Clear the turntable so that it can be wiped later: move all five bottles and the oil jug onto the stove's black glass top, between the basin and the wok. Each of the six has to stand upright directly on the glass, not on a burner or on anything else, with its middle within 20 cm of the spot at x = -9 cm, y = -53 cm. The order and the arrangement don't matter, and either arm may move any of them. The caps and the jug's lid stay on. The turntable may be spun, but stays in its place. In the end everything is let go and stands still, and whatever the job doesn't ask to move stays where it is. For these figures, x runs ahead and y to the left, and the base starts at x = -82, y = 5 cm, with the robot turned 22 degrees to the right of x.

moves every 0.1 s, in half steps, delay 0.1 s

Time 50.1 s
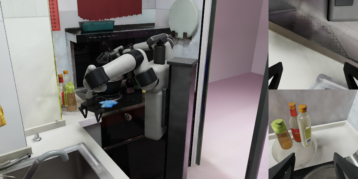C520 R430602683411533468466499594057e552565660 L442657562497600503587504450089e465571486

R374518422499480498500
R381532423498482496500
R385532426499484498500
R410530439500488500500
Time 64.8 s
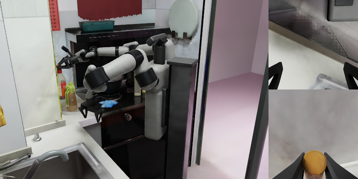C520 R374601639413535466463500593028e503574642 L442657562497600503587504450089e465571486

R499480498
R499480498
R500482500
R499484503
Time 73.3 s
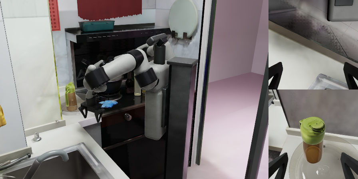C520 R409627643436541436429500571079e526579658 L442657561497600503587504450089e465571486

R492500493
R499496503
R499496503
R500496500
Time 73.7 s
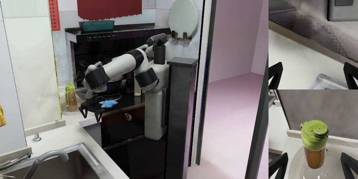C520 R407628640436541435429500570079e523581656 L442657561497600503587504450089e465571486

R500496500
R498496501
R498496501
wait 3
R484510483
R468520465
R452532440
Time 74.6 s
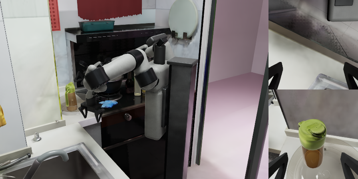C520 R405629640436542436429500571079e521582656 L442657561497600503587504450089e465571486

R446536429
R455530442
R466522457
R479510477
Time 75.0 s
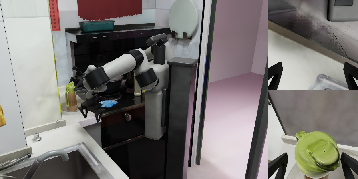C520 R396635629437541434428500570079e513587651 L442657562497600503587504450089e465571486

R490504490
R496502497501500502460
R498502501503500501460
R500500500500500500460
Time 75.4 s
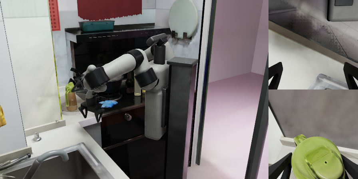C520 R394636628437542435428500570062e510588649 L442657562497600503587504450089e465571486

R499500498500500500460
R499498498500500500460
R499498498500500500460
R498480496
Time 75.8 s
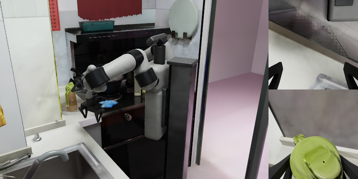C520 R394636628437542435428500570059e510588649 L442657562497600503587504450089e465571486

R496460497
R497428499
R494394494
R492388498499500507490
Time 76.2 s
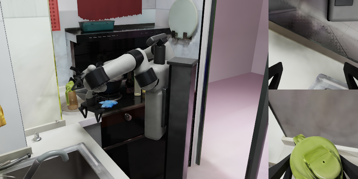C520 R395632628438544436429502570059e511585650 L442657562497600503587504450089e465571486

R494404497499500507490
R498448496
R499474498
R499482498
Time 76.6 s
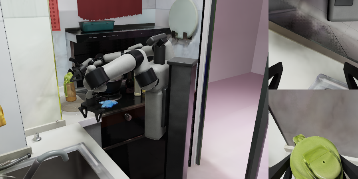C520 R394620628437543436429500570059e512578650 L442657562497600503587504450089e465571486

R499482498
R501482497
R499482498
R498484496
R498486496
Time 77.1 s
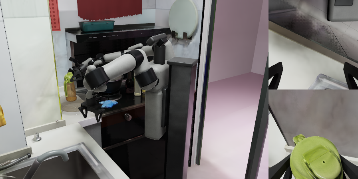C520 R394619628436543436429500570059e512578650 L442657562497600503587504450089e465571486

R498490496
R498494496
hold
hold
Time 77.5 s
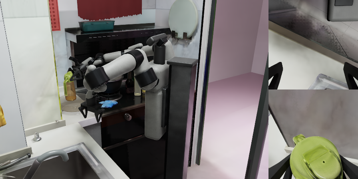C520 R394618628436542436429500570059e515577651 L442657562497600503587504450089e465571486

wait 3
R522498511500504500490
R544496522500508500490
R577500547502518499490
R601502566502526499490
R617502576502532499490
